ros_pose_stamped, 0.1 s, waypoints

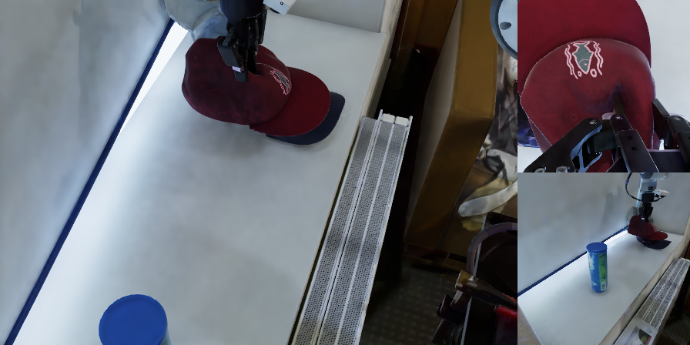R 657 -279 194, -8 10 -99, 6 99 10, 29. Camera 349 439 848, 24 -60 -77, -93 -37 0
pose: {position: {x: 0.6565, y: -0.2794, z: 0.1939}, orientation: {x: -0.029, y: -0.997, z: -0.050, w: 0.043}}
gripper: {position: 0.0287}

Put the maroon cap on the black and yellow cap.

pose: {position: {x: 0.6550, y: -0.3097, z: 0.1945}, orientation: {x: -0.019, y: -0.998, z: -0.043, w: 0.044}}
gripper: {position: 0.0000}
